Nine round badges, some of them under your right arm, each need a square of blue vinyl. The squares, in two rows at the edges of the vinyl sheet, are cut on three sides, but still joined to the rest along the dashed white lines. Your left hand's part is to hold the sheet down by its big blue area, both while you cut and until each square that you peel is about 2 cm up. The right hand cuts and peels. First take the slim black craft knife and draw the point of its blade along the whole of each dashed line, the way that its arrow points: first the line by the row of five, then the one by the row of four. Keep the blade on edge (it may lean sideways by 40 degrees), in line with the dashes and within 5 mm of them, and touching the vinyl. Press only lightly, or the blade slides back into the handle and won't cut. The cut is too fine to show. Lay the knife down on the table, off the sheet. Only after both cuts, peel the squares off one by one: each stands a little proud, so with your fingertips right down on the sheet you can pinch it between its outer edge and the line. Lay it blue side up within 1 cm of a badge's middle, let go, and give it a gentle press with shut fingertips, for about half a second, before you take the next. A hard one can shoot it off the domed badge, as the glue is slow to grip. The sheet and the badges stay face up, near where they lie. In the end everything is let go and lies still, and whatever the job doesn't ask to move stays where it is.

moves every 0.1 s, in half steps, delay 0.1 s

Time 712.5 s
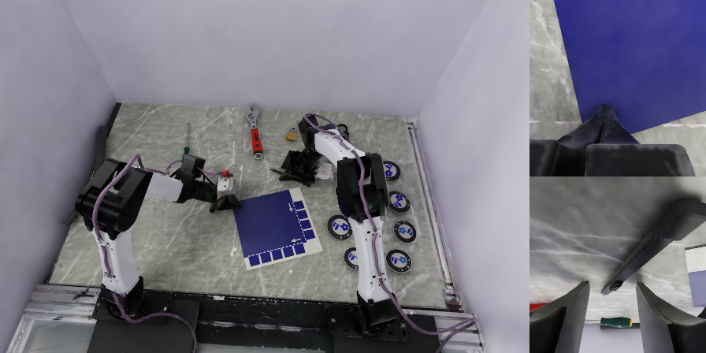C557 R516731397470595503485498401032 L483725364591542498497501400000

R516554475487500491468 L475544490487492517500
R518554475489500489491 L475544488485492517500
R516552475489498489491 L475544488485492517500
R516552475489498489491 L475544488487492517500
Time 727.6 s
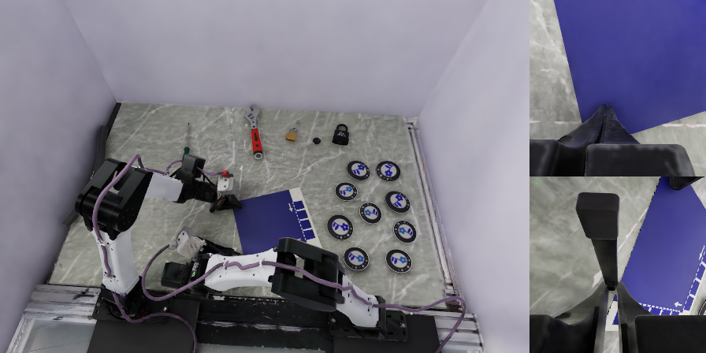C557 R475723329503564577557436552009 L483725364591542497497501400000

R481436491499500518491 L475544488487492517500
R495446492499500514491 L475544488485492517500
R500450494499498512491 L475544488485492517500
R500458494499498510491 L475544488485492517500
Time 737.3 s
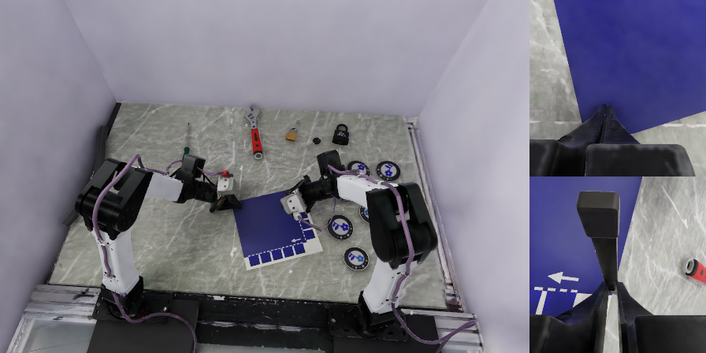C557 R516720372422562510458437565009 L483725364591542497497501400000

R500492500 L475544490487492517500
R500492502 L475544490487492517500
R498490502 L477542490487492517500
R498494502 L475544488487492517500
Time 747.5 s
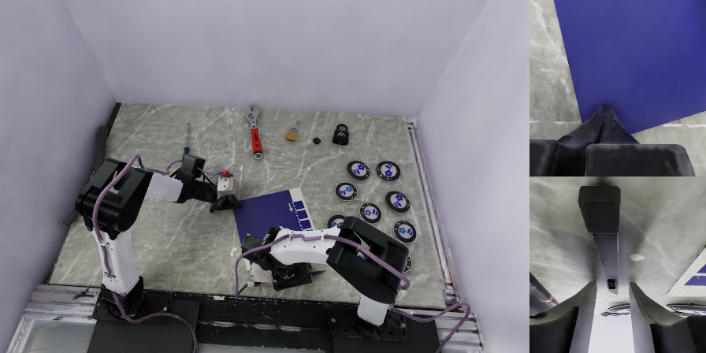C557 R534731313531595504483501599031 L483725364591542497497501400000

R500506498 L475544490487492517500
R498506498 L475544490487492517500
R484484505505500514500 L475544488487492517500
R471462514512500527500 L475544488487492517500
R458438525519500543500 L475544488487492517500
R448414534524498555500 L475544488485492517500
R448412560520490559508 L475544488485492517500
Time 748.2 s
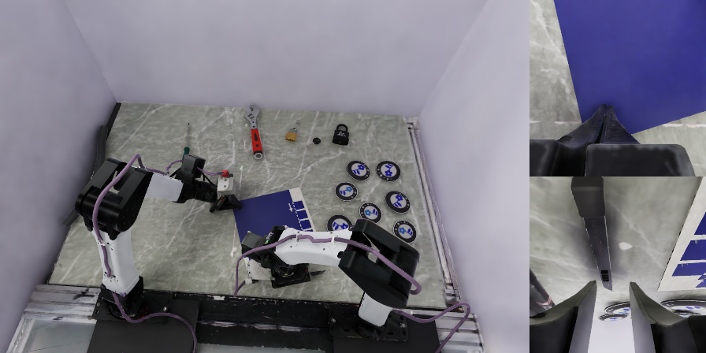C557 R529725316517598511484491598032 L483725364591542497497501400000

R453422583516484559508 L475544488485492517500
R467466598505476544506 L475544488487492517500
R467496602498470532500 L475542490487492517500
R469520576493470518500 L475544490487492517500
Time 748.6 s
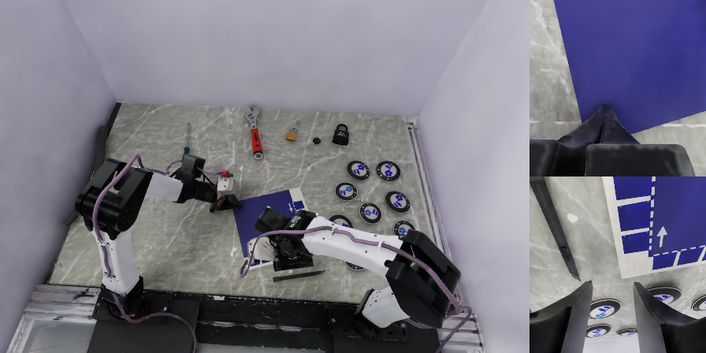C557 R528719326499599515485485598039 L483725364591542497497501400000

R473536548491472509500 L475544488487492517500
R477530522492478507500 L475544490487492517500
R479516513494484506500 L475544490487492517500
R483500513499492508500 L475544488487492517500
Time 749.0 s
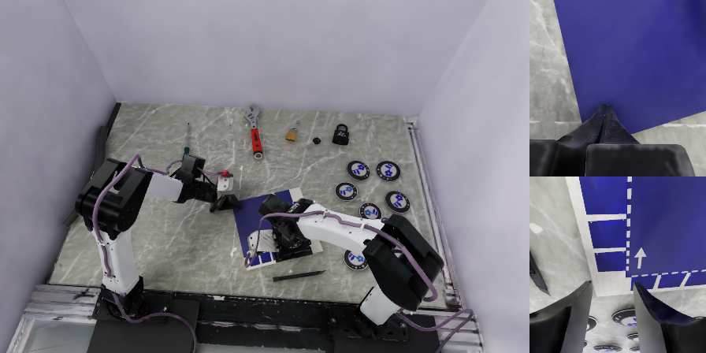C557 R527725332497600509475491596039 L483725364591542497497501400000

R485494511501494510500 L475544488487492517500
R483490511501496510500 L475544488487492517500
R483488511503496510500 L475544488485492517500
R485488511503498510500 L475544488485492517500
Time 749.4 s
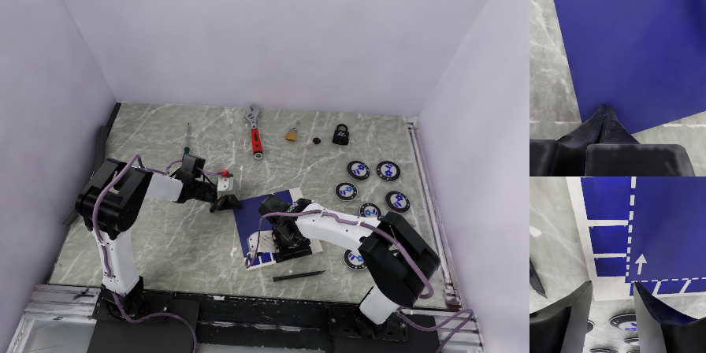C557 R527726332497600507473492596039 L483725364591542497497501400000

R485488511503498510500 L475544488485492517500
R485488511503498510500 L475544488487492517500
R487488509503498508500 L475544490487492517500
R490490507 L475542490487492517500
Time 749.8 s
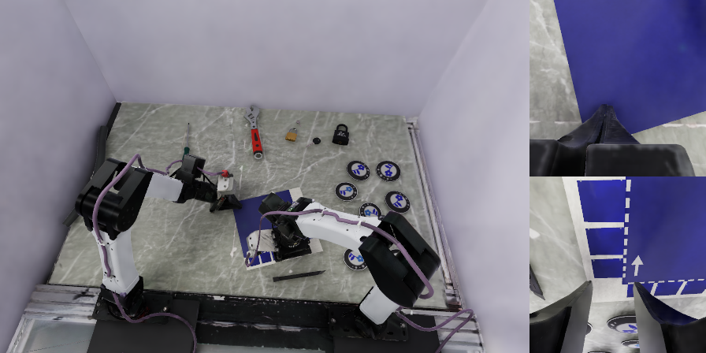C557 R525726333494600507473492596039 L483725364591542497497501400000

R496494502 L475544488487492517500
R498494502 L475544488487492517500
R500496502 L475544490487492517500
L475544488487492517500
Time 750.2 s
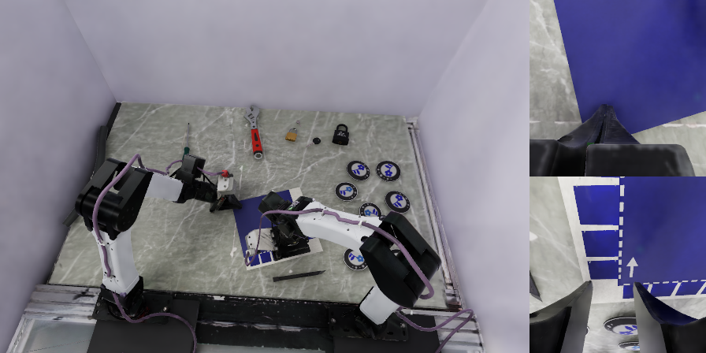C557 R525725333493599508472491596039 L483725364591542497497501400000

L475544488485492517500
L475544488485492517500
L475544488485492517500
L475544490487492517500
R506512496496500494500 L475542490487492517500
R509526491491500491500 L475544490487492517500
R513536487489500487500 L475542490487492517500
R517548483485502483500 L475544490487492517500
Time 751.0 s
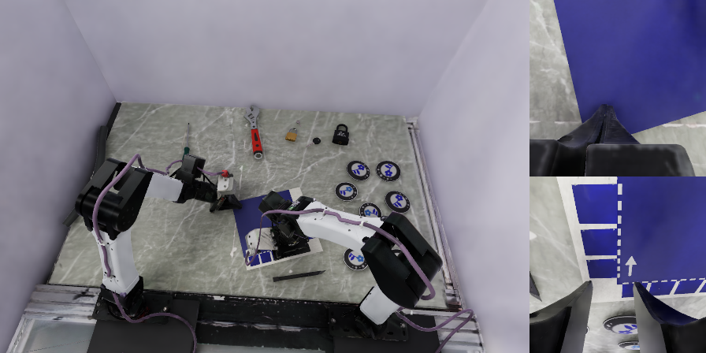C557 R525726333494600507472491596039 L483725364591542497497501400000

R521554481483500481500 L477544490487492517500
R521554481483500481500 L475544490487492517500
R517540485487500485500 L475544490487492517500
R513528487491500489500 L475544488487492517500
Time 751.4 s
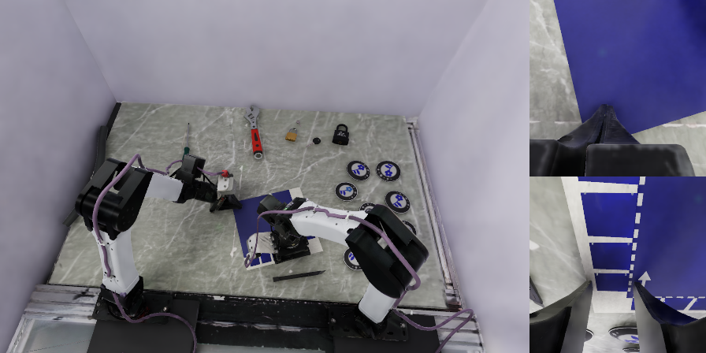C557 R527731331500600501472499596039 L483725364591542497497501400000

R511526489493500490460 L475544488487492517500
R511526489493500490460 L475544488487492517500
R513526485491502491473 L475544488485492517500
R515526485491502491473 L475544488485492517500
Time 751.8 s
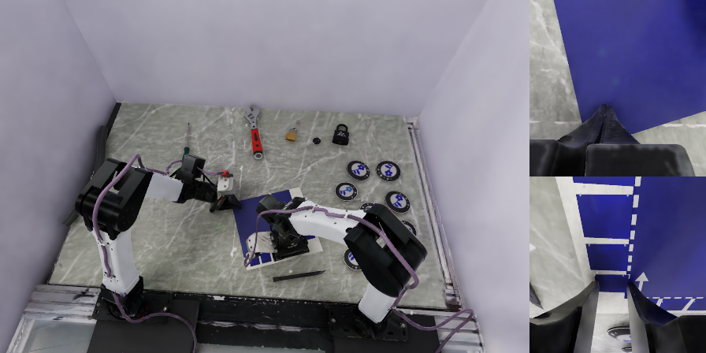C557 R526731332500600502472498596028 L483725364591542497497501400000

R515526485491500491473 L475544488485492517500
R505504492498500498490 L475544488487492517500
R498484500504500506490 L475544490487492517500
R492466505511500511490 L475544490487492517500
R487448511515500517490 L475544488487492517500
R505430538521504521490 L475544488487492517500
R526424558523506518490 L475544488487492517500
R566438584521510511490 L475544488485492517500
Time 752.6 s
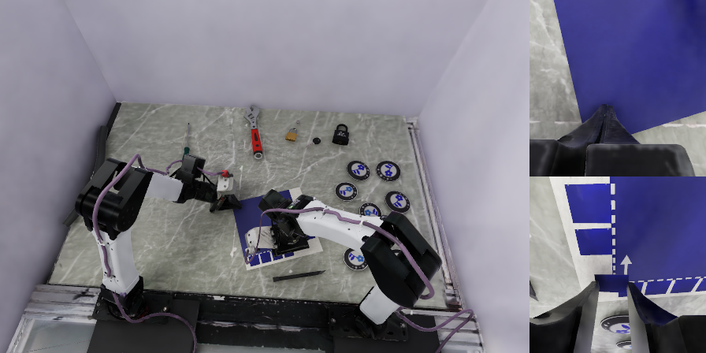C557 R526722337490599512475486596028 L483725364591542497497501400000

R591450598516510503490 L475544488485492517500
R611464597512508495490 L475544488485492517500
R620474590505506490490 L475544490487492517500
R629488573501502486490 L475544490487492517500
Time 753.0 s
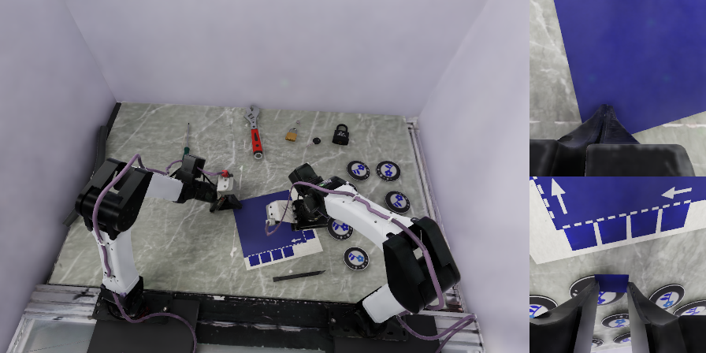C557 R542715353490597522487477596028 L483725364591542497497501400000

R635498563495500484490 L475542490487492517500
R643514544489500485490 L475544490487492517500
R646518532485500485490 L475544490487492517500
R633524517485498487490 L475544490487492517500
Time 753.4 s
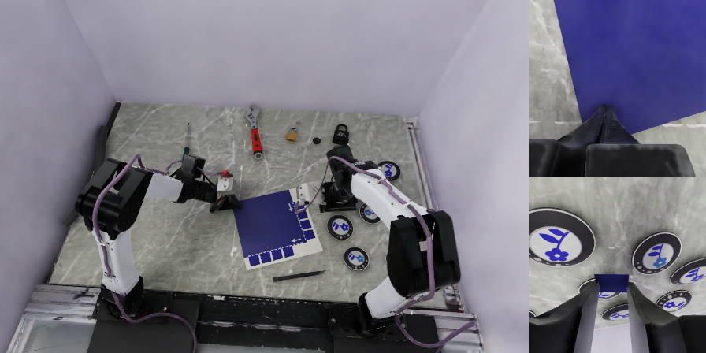C557 R565715363497598521493479597028 L483725364591542497497501400000

R617526508483498491490 L475544490487492517500
R584530498482494493490 L475544490487492517500
R560530494482494495490 L475544490487492517500
R531528490484492497490 L475544488487492517500
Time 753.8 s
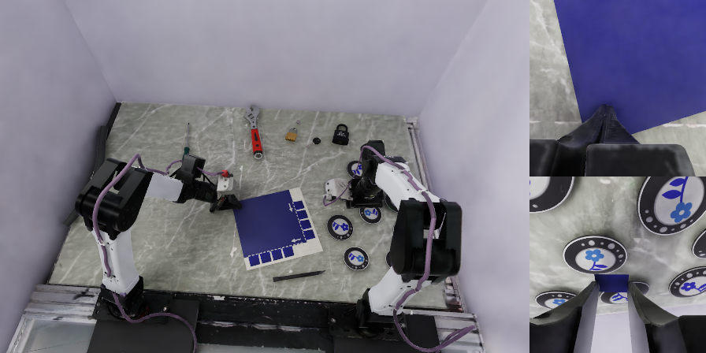C557 R582719365500599516495484599028 L483725364591542497497501400000

R515524487486494499490 L475544488487492517500
R507516489488494499490 L475544488487492517500
R503512490490496499490 L475544488485492517500
R501508490492498499490 L475544488485492517500
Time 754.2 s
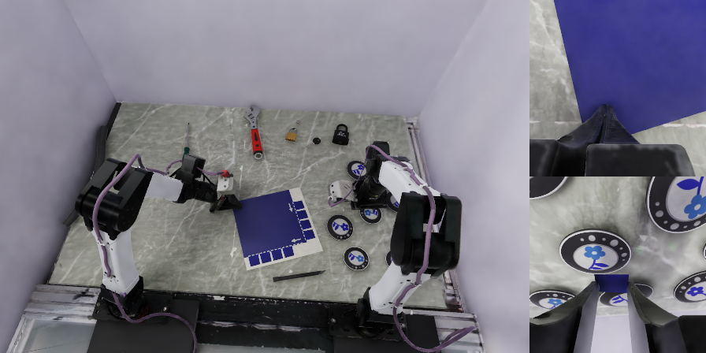C557 R584721365500599513493487599028 L483725364591542497497501400000

R501506490492498499490 L475544488485492517500
R501506490492500499490 L475544488487492517500
R501506490492500499490 L475542490487492517500
R501506490494500498490 L475544490487492517500
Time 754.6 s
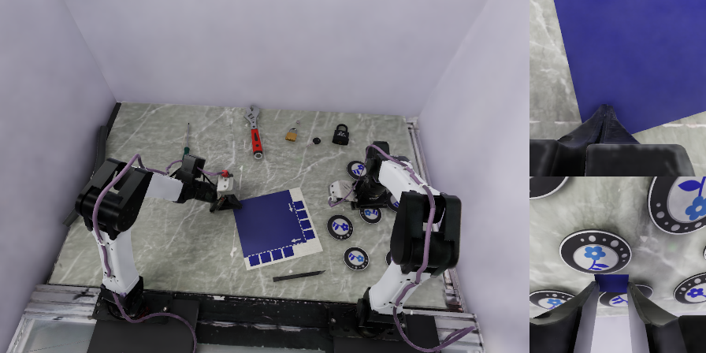C557 R584721365500599512492488599028 L483725364591542497497501400000

R501504492 L475544488487492517500
R502502494 L475544490487492517500
R502502496 L475544490487492517500
L475544488487492517500
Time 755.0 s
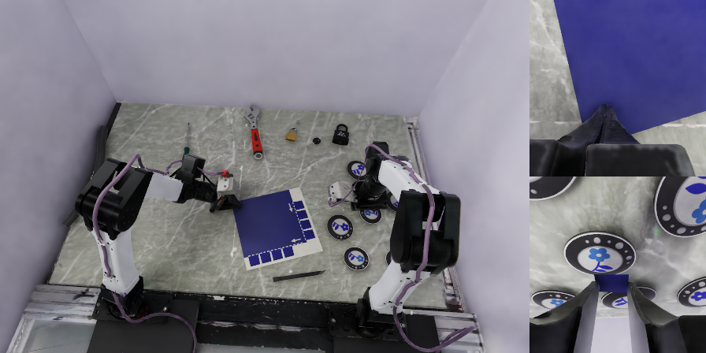C557 R584722364500599510492490599028 L483725364591542497497501400000

L475544488487492517500
L475544488487492517500
R499514492494500500490 L475544488485492517500
R499524486488500501490 L475544488485492517500
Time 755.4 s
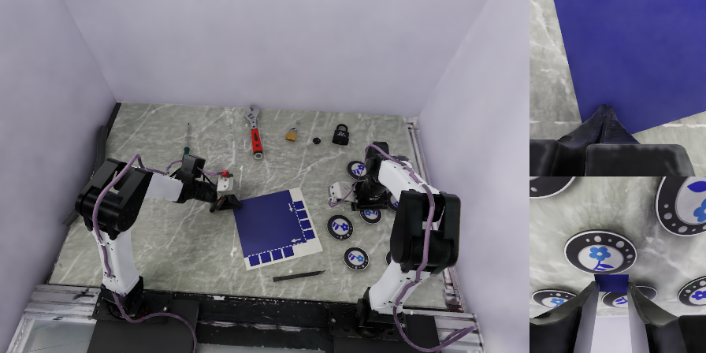C557 R584722364501600510492490599028 L483725364591542497497501400000

R497534482484500501490 L475544488485492517500
R497534482484500501490 L475544490487492517500
R497524488490500501490 L475544490487492517500
R497516492494500500490 L475542490487492517500
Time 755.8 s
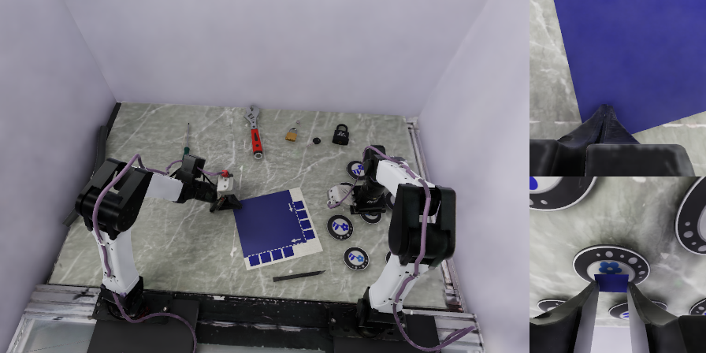C557 R584727361501600502492498600028 L483725364591542497497501400000

R498508496 L475544488487492517500
R498504496 L475544490487492517500
R498504498498500502514 L475544490487492517500
R498502498498500502510 L475544488487492517500
